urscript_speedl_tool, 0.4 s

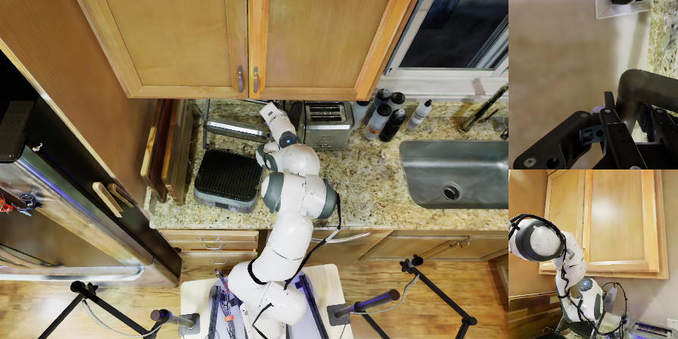R 68 1154 953, -17 44 88, -10 88 -46, 21. Camera 1438, 0 88 47, 100 0 0

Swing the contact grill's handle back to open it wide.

speedl(in_tool([0.001, 0.003, -0.010, 0.00, 0.01, 0.00]), a=5)
rq_move(149)
